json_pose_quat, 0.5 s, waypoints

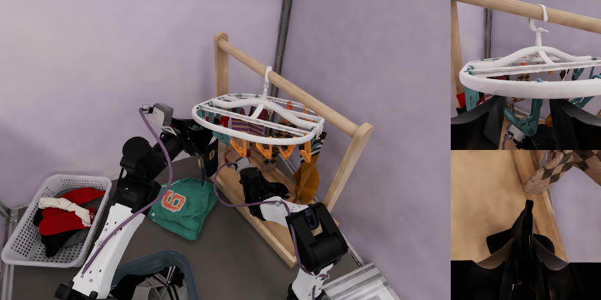R 425 -382 110, 74 -47 -47, -13 -80 59, 17. L 409 -170 499, 40 -87 29, -91 -35 21, 50. Camera -121 -16 1013, 62 -24 -74, -38 -93 -1
{"right": {"position": [0.425, -0.382, 0.110], "rotation": [0.311, 0.856, 0.074, 0.407], "gripper": 0.017}, "left": {"position": [0.409, -0.170, 0.499], "rotation": [0.504, 0.533, -0.266, 0.625], "gripper": 0.050}}

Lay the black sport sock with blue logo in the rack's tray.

{"right": {"position": [0.451, -0.372, 0.064], "rotation": [0.362, 0.876, 0.208, 0.240], "gripper": 0.000}}
